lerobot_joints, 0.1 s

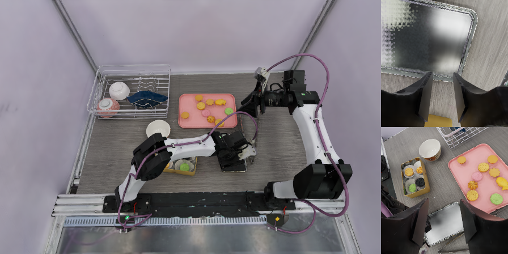R joints -2 79 78 -50 -62 -33, 306 -176 283, 33 88 -36, 88 -42 -22, 50. L joints -69 121 93 -38 5 12, 168 -133 39, 7 -41 -91, -99 -16 0, 34. Camera -169 15 944, 50 1 -86, -1 -100 -2
{"right_j1.pos": -2.0, "right_j2.pos": 78.8, "right_j3.pos": 78.5, "right_j4.pos": -49.6, "right_j5.pos": -61.9, "right_j6.pos": -32.8, "right_grip.pos": 56, "left_j1.pos": -68.6, "left_j2.pos": 121.5, "left_j3.pos": 93.3, "left_j4.pos": -37.7, "left_j5.pos": 4.9, "left_j6.pos": 11.8, "left_grip.pos": 38}

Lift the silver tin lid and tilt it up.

{"right_j1.pos": -2.0, "right_j2.pos": 78.8, "right_j3.pos": 78.5, "right_j4.pos": -49.6, "right_j5.pos": -61.9, "right_j6.pos": -32.8, "right_grip.pos": 55, "left_j1.pos": -70.1, "left_j2.pos": 122.8, "left_j3.pos": 96.5, "left_j4.pos": -37.2, "left_j5.pos": 7.5, "left_j6.pos": 14.5, "left_grip.pos": 37}
